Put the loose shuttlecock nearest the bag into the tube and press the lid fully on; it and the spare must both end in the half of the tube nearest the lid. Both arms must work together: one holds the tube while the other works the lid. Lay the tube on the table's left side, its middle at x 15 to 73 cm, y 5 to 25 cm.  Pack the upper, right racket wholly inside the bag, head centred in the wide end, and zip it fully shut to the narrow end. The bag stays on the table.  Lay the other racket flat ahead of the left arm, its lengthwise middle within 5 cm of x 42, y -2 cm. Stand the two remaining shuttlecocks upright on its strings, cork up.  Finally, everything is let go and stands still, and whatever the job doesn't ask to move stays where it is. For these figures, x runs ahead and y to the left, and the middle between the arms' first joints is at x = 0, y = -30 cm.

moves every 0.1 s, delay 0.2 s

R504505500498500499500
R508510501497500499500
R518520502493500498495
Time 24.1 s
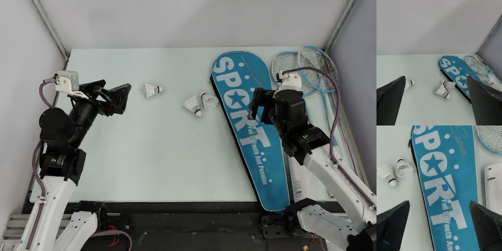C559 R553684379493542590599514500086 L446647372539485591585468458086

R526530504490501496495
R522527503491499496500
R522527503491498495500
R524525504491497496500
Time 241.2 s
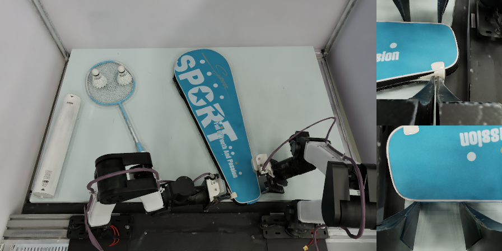C559 R552733330427568491489501599056 L528730320596523514515498401000

R467501484498497521500 L534461517506495485500
R465501483497497522500 L536458518506495484500
R465502482497497522500 L536458518506495484500
R465502482497497522500 L537458518506495484500
R464502482497497522500 L536458518506495484500
R464502482497497522500 L537458518506495484500
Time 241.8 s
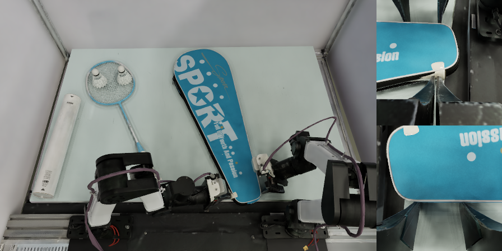C559 R553733330427568491488500599056 L528730321596523514515498401000

R464502482497497522500 L537458518506495484500
R464502482497497522500 L537458518507495485500
R464502481497497522500 L537458518507495485500
R464502481497498522500 L537458518507495485500
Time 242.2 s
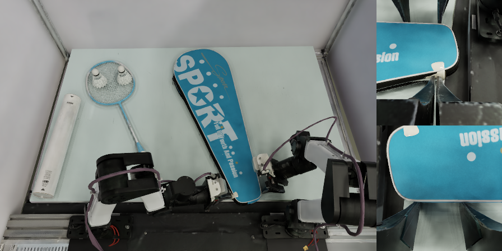C559 R553733331427567491488500599056 L529730321596523514515498401000

R463502481497498522500 L537458518506495485500
R463502481497498521500 L537459518506495485500
R463502481497497521500 L537459518506495485500
R463502481497497521500 L537459518506495485500
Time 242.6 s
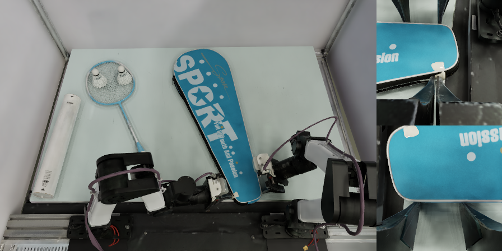C559 R553733331427567491488500599056 L529730321596523514515498401000

R463502481497497521500 L537458518507495484500
R463502481497497521500 L537459518507495484500
R463502481497497521500 L536459518507495484500
R463502481497497521500 L536458518507495484500
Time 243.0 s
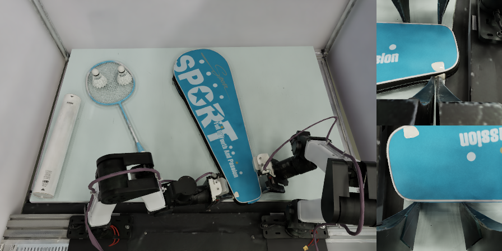C559 R553733331427567491488500599056 L529730321596523514515498401000

R463502481497497522500 L536459518507495484500
R463502481497497521500 L536458518507495485500
R467502484498498518500 L530464515506496487500
R472502487498499515500 L525470512505497489500
R476502490499499512500 L519476510504498491500
R481501493499500510500 L513481507504499493500
R485501494499500508500 L509485505503499494500
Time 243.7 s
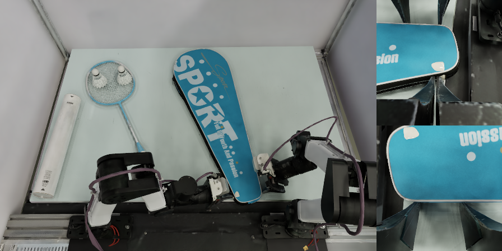C559 R553733331427568491489500599056 L530730321596523514515498401000

R488500496499500507500 L505489503502500496500
R490500497500501506500 L502492502502500497500
R490502494498501506500 L502492502502500497500
R492502495498501505500 L500494501502500498500
R493502496498501504500 L498496499
R495501497498501503500 L496498498501501499500
R496500497498502502500 L493500497
R498500498 L491502497501501501500
R499500499499502501500 L490503497
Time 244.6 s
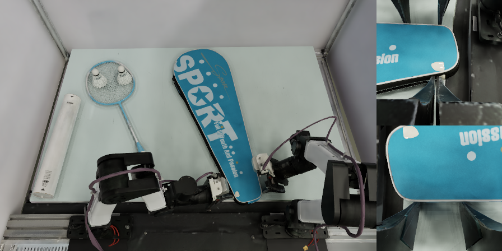C559 R553733331428569491489501599056 L530730321596523514515498401000

L491502497
R498500500 L492502497
R498500500 L493500498
R498500500 L493500498
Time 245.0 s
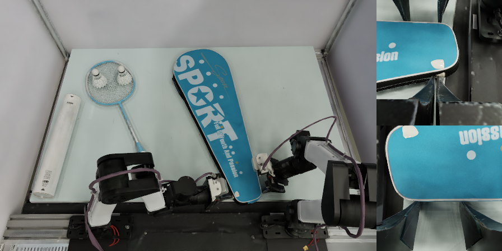C559 R553733331428569492489501599056 L529730321596523514515498401000

R498500500 L493500498
R498500500 L493500498
R498500500 L495499498
R498500500 L498496499
R498500500 L501494499
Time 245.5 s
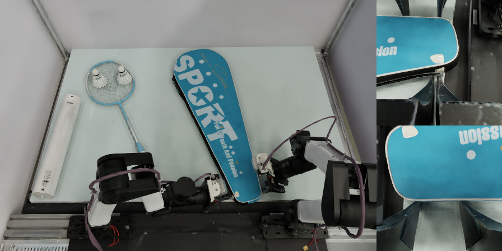C559 R553733331428569492490501599056 L527732320596525514516497401000

R498500500 L501494500
R498500500 L502494500
R498500500 L501495500
R498500500 L501496500
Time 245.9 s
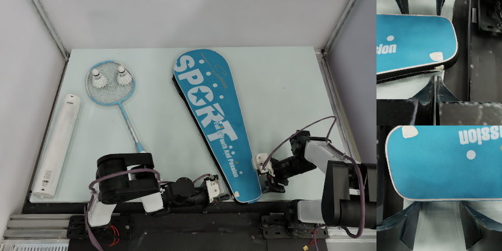C559 R553733331428569492490501599056 L527731320596525514515498401000

R498500500
R498500500
R498500500
R498500500
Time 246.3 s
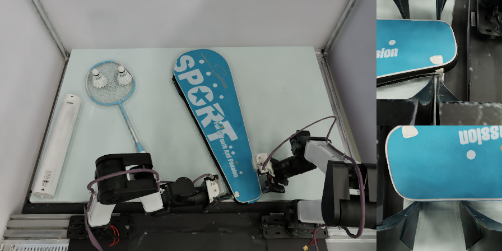C559 R553733331428569492490501599056 L527730320596523514515498401000

R500499499 L496500499
R503497498 L493498499
R509490495500502499500 L483501498499500503500
R513484492500503497500 L476504497499500505500
R515474493499505493500 L469515498498498511500
R511464496498508492500 L465525500496496517500
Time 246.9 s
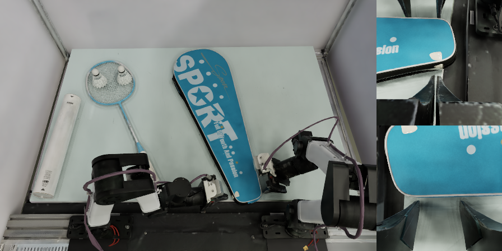C559 R556733330430571493492502600056 L524729319596524514515498401000

R505461507495511493500 L475515513495492519500
R500464512490515495500 L483503526494488519500
R494475508489513499500 L490499526495489516500
R490481507489513502500 L499496534495487513500
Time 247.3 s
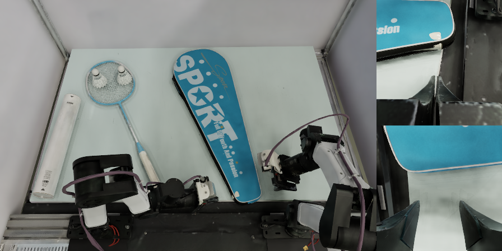C559 R563726332442582499501502600056 L517730319593533515517498401000

R489484507490513503500 L501501535494487514500
R488481512490513503500 L502500540493485513500
R488483512493510504500 L503496535494486509500
R487484512493510504500 L502493536494486507500
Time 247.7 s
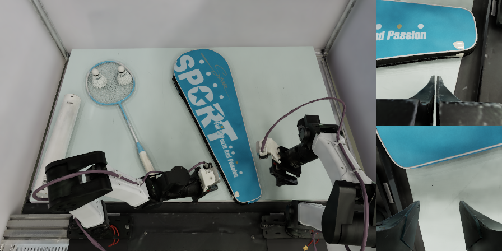C559 R564722334449586496515513598056 L518725328588540525527499404000

R487484510493511504500 L500495539494485507500
R486483513493512504500 L500492546493484506500
R486484512494510505500 L500493540494486505500
R486485512494510504500 L497497540494486505514
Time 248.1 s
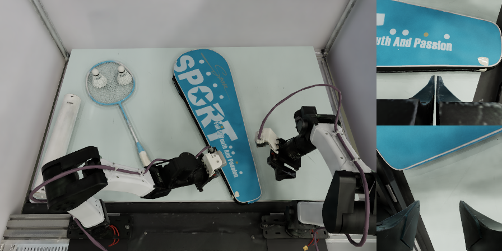C559 R565720338453588495527519594056 L519721338583545534539498408000

R485485512493511504500 L495502540493485506506
R485484514493512503500 L494503547493483507506
R485485511495510504500 L495505538493486506500
R485486511495510504500 L492507538493486506507
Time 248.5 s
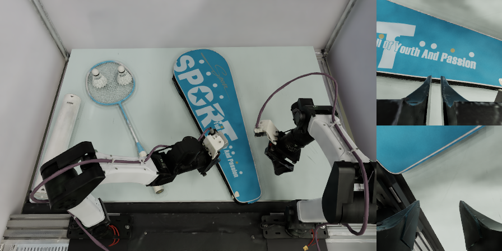C559 R565718342457590494539524589056 L519715350577546543550497414007

R484486511495511504500 L489509538492486506507
R484485515494513503500 L488507547492483506506
R484487512496510504500 L491507537493486504500
R483487512495510504488 L489507536494486504500
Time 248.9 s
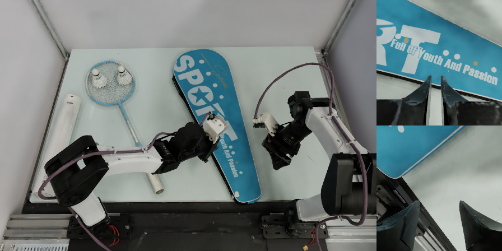C559 R565716345461592494549526583056 L518714360572549550559497419010

R483488512495511504488 L486510536493486504500
R482487516494513503491 L484509545493483505500
R481488518495515502487 L480508552493481504500
R481488517495515502488 L477509551493481504500
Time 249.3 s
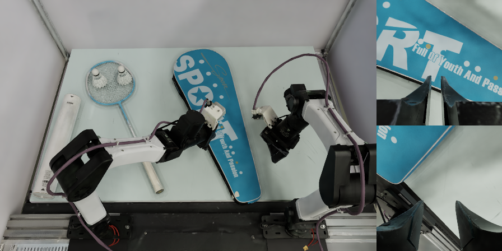C559 R564714350465594494562528573045 L515712372563552558569496428010

R480488517495516502491 L476511548493482504500
R480488518495516502500 L473513546492482504500
R480489518495516502500 L472514545493482504500
R479490518495516501500 L471514544493482504500
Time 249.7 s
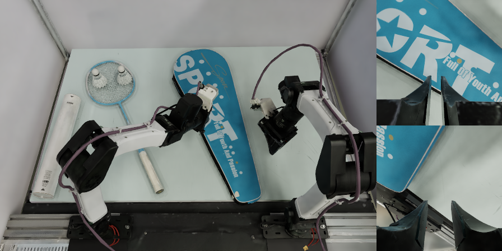C559 R562713355471595494575527561033 L510711387552554566580496440010

R479491517496517501500 L469515543493482504500
R478492518496517501500 L468516542493482503500
R478492518497517502500 L466517541493482503500
R477493519497517502500 L464518539493482503500
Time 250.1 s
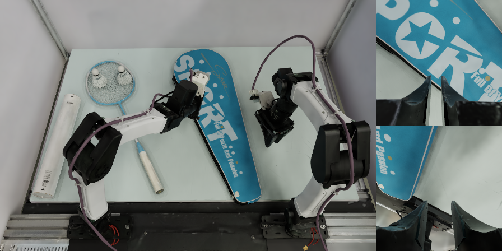C559 R560713361477597495586523546033 L502712400540557572588496453010

R477494519497517502500 L463518538493482503500
R476494518497516501500 L462518537493482503500
R476495519498516501500 L460519536493482502500
R476496518498517501500 L459520535493482502500
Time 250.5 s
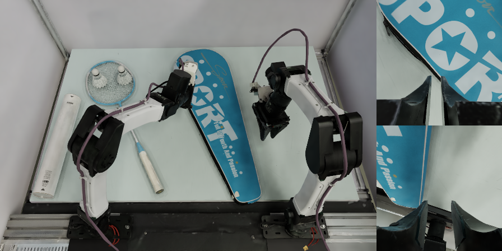C559 R558713367482598496594518529033 L493714411528560575594497467010

R476496519499517502500 L457521533493483502500
R474498521499520501500 L460524534493483502500
R472499524499522500500 L462525535494484502500
R474498519499517502500 L473523526495487502500
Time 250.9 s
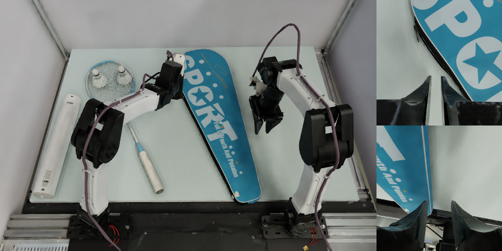C559 R555714373488599497599513512033 L482716422517562577598497481010

R473500520500518501500 L484526522495490502500
R473501521500520501500 L494528521495493501500
R470502526502523500500 L499527520496494500500
R467505528502525500500 L499527515496495500500
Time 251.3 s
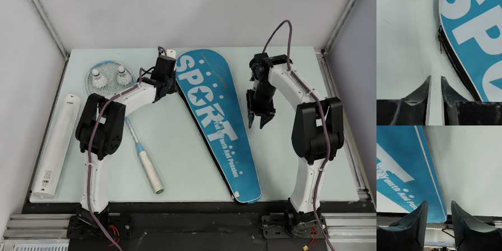C559 R551716380494600498600506492033 L475720430508563577600498491010

R467507528502526499500 L497523506496496501500
R467507529503527499500 L495516505497496500500
R469508526503525500500 L495510505498496500500
R472509520503522501500 L495509505498496500500
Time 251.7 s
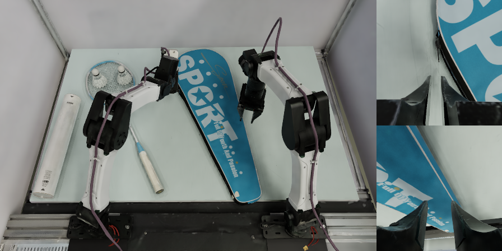C559 R545719389501600502595499468033 L476726433507565576600499492010

R478504512502515502500 L496509505498496500500
R481506509501509504500 L495509505498496500500
R482507508502505505500 L496509503498497500500
R483506507501502506500 L496509500497498500500
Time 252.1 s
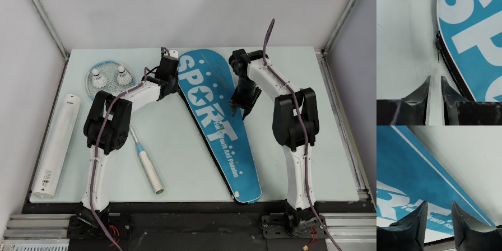C559 R541724395508600504586495449033 L476726434507564576600498492010

R483508506501499506500 L496506499498498501500
R483508504501498506500 L496503500
R484508503501497506500 L497500500
R484507502501497506500
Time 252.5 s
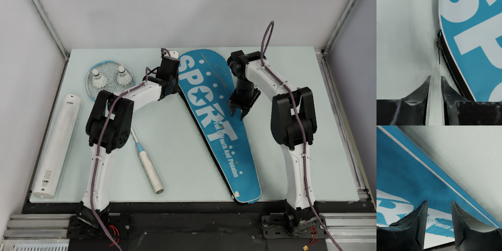C559 R540726396509600504583494445033 L476728434505566575600499495010

R486508498500497506500
R487508495500497506500
R488507493500497506500
R487503494500496507500
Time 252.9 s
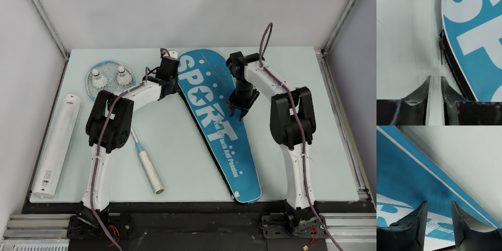C559 R540728396509599505583495444033 L475728434504566575600499495010

R487503495499496506500
R487503495498496506500
R487503495498496506500
R487503495498496506500
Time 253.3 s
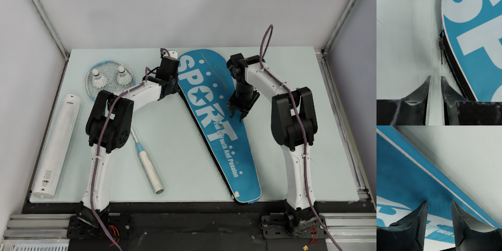C559 R540729396509599506583496444033 L475728434504566575600499495010

R487503495498496506500
R488503495498496506500
R488503495498497505500
R489503495498497505500
R489503495498497505500
R489502495498497505500
R489502495498497505500
R489502495498497505500
R489502495498497505500
R489502495498497505500
R489502495498497505500
R489502495498497505500
R489502495498497505500
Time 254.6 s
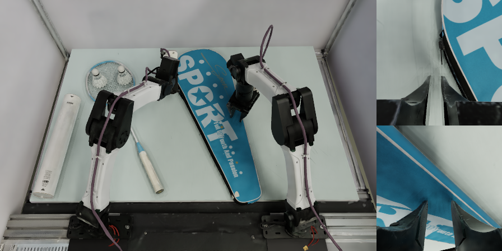C559 R540729396508599507583497444032 L475728434504566575600499495010

R489502495498497505500
R489502495498498505500
R489503495498498505500 L501499502
R489504496498498505500 L502500503
R489505496498498505500 L504502506
R489506496498498505500 L505505509
R489506496498498505500 L505504509
R489507496498498504500 L505506512
R489507496498498504500 L504508512
R489508496498498504500 L504508511
R489508495498498504500 L503509511
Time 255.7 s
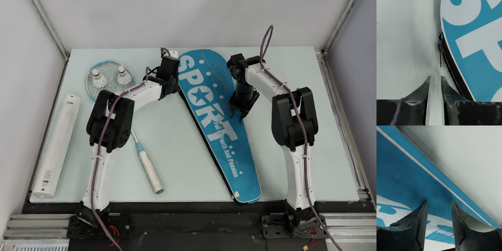C559 R540729396508599507583497444032 L476728435504565576600499495010

R490507495498498504500 L502509511
R490508495497498504500 L502509511
R490508495497498504500 L501509509
R490507495497498504500 L500508507
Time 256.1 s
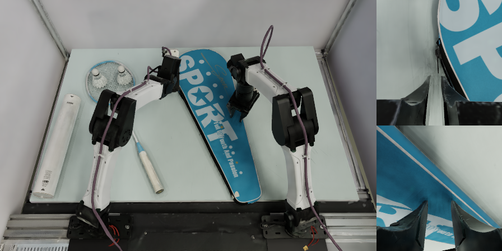C559 R540729396508599508583498444032 L477729438505565576600498496010

R490507495497498504500 L500507506
R490508495497498504500 L500506505
R490508495497498504500 L500507504
R490507495497498504500 L500508503
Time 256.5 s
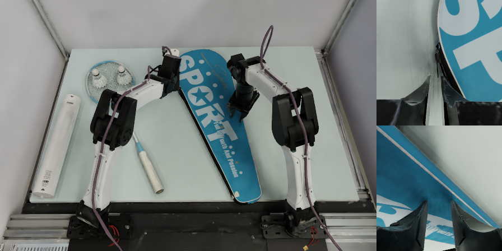C559 R540729396508599508583498444032 L477729439504564576600498496010

R490508495497498504500 L500508503
R490508495497498504500 L500508502497500501490
R490508495497498504500 L499506500498500500490
R490507495497498504500 L499503499498500500495
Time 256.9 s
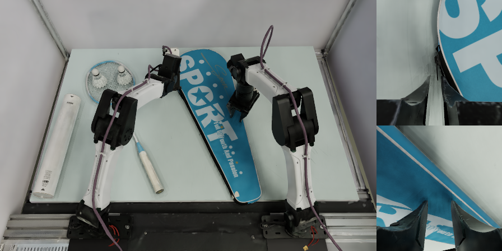C559 R540729396508599508583498444032 L477730440504565576600498496008

R491507495497498503500 L499503499
R491507495497498503500 L499502499
R491507495497498503500 L499502499
R492507495497498503500 L499502498
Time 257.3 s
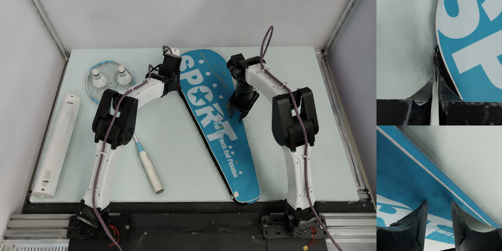C559 R539729396507599508583498445032 L477731440504565575600498496004

R493507495497498503500 L500502498
R493507496497498502500 L500502499
R494507496497498502500 L500502499
R494507496497498502500 L500502499
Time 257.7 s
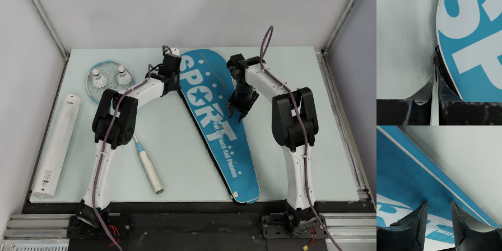C559 R539729396506600507583499445032 L477731440504566575600499496004

R494507496497498502500 L500502499
R494507496497498502500 L500502499
R495507496498498502500 L500502499
R495507496498499501500 L500502499
R495507496 L500502499
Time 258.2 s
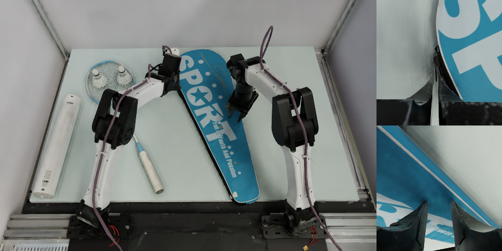C559 R538729396505600507584500445032 L477731440504566575600499496004

R495507496 L500502499
R495507496 L500502499
R496507496 L500502499
R496507496 L500502499
R496507496 L500502499
R496507496 L500502499
R496507496 L501501497
R496507496 L502501495
R496507496 L504501490
R496507496 L506500485
R496507496 L509500476
R496507496 L510500469
R496507496 L514499458
R496507496 L516499452
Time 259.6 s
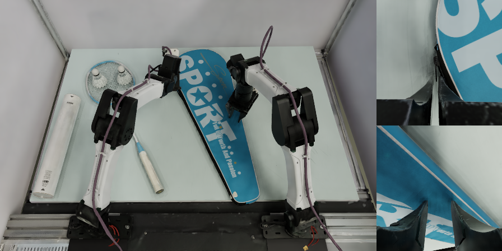C559 R538729396505600507584500445032 L477731439504565576600498496003

R496507496 L518500447
R496507496 L518500445
R496507496 L518500444
R496507496 L518501443
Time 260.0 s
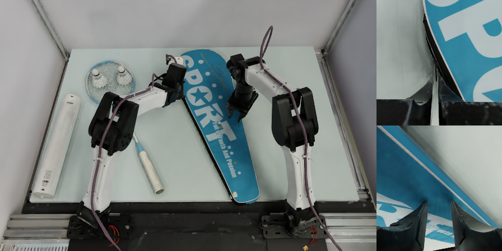C559 R538729396505600507584500445032 L481731428504565576600498497003

R496507496 L517501443
R496507496 L516501442
R496507496 L516502442
R496507496 L515502442
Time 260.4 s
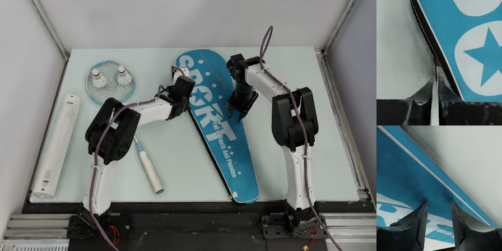C559 R538729396505600507584500445032 L487731414504565576600498497003

R496507496 L514502443
R496507496 L514502443
R496506496 L513503443
R496507496 L512503442
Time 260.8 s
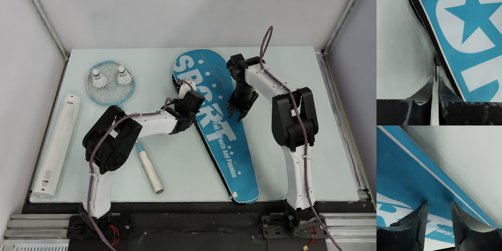C559 R538729396505600507584500445032 L492731400504565576600498497003

R496507496 L512503442
R496507496 L511503442
R496507496 L511503442
R496507496 L510504442
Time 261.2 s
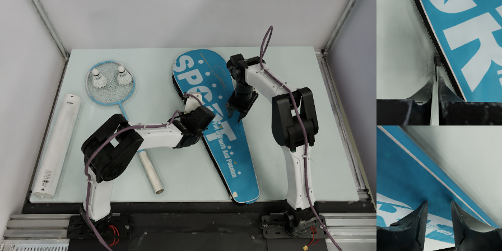C559 R538729396505600507584500445032 L497731387503564577600499497003

R496507496 L509504442
R496507496 L509504442
R496507496 L508504442
R496507496 L507504442
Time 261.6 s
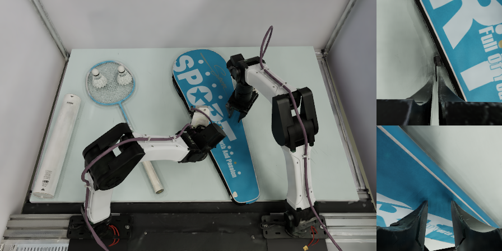C559 R538729396505600507584500445032 L503731373503564577600499497003

R496507496 L507504443
R496507496 L507503444
R496507496 L507503445
R496507496 L507503445497500502498
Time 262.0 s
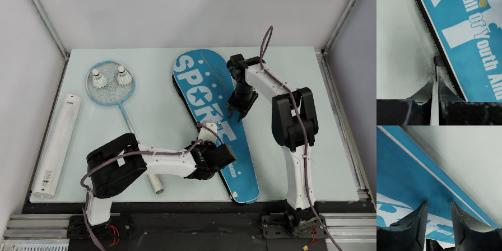C559 R538729396505600507584500445032 L508731359504563578600498496003

R497507497 L508502446
R498507498 L509502447
R498507498 L509502448
R498507498 L509502448
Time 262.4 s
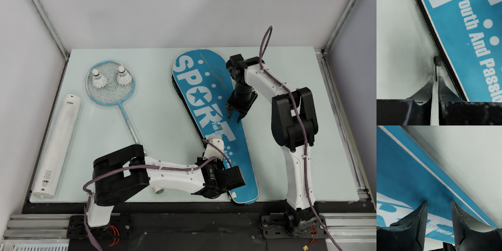C559 R538729396505600507584500446032 L513731345505563578600498496003

R498506498 L509501448
R498507498 L509501448
R498506498 L509501451
R498507498 L509501454
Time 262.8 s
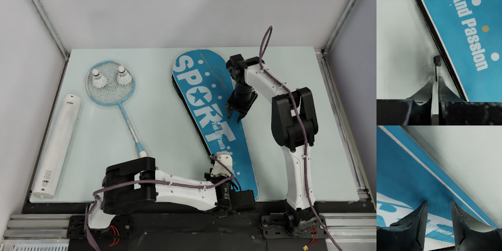C559 R538729396505600507584500446032 L518731332504563577600498496003

R498507498 L509501460
R498507498 L509501465
R498507498 L508501468
R498507498 L508500471
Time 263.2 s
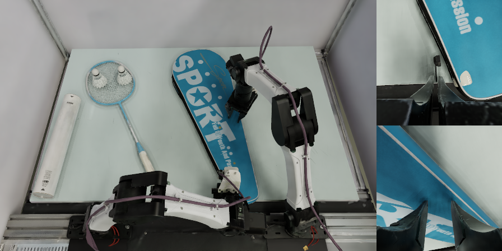C559 R538729396505600507584500446032 L522731321503563577600499496003

R498507498 L506500477
R498506498 L505500479
R498506498 L505500481
R498507498 L505500481
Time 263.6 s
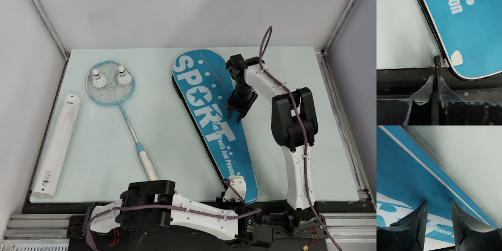C559 R538729396505600507584500446032 L524731315502564577600500497003

R498507498 L504500483
R498507498 L506501484
R498506498 L507501485
R498506498 L509501485
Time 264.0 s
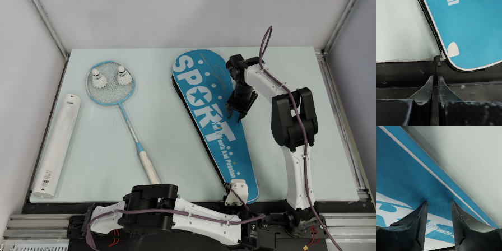C559 R538729396505600507584500446032 L525731312502564577600500497003

R498506498 L509501487
R498507498 L508501489
R498507498 L507501491499501497498
R498507498 L507501492499501497498
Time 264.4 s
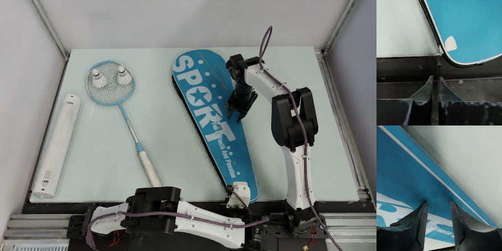C559 R538729396505600507584500446032 L526731310501564577600502498003

R498506498 L507501492499502497498
R498506498 L507501492499502497498
R498507498 L507501493499502497498
R498506498 L506501493499501497498
